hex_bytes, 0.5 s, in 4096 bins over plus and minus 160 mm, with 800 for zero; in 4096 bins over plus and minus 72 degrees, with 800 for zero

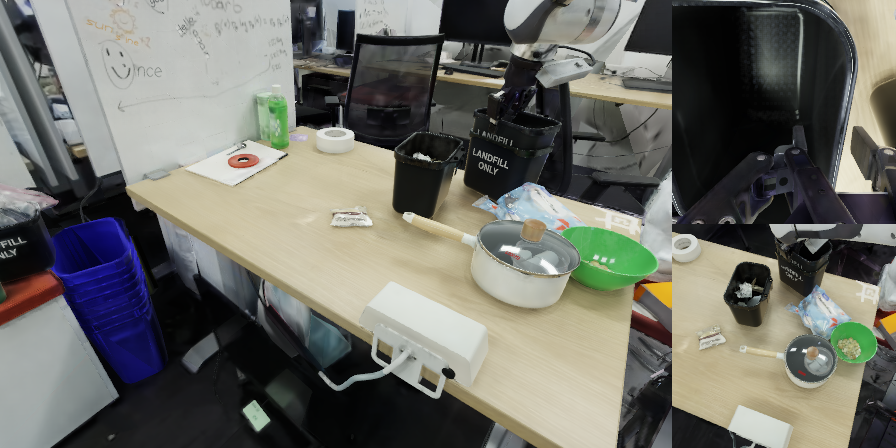R 403 267 866, -5 98 21, -86 7 -50, 39. Camera 468, 1 54 84, 100 -1 0

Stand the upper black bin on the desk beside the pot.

8008008007FF800801FFF
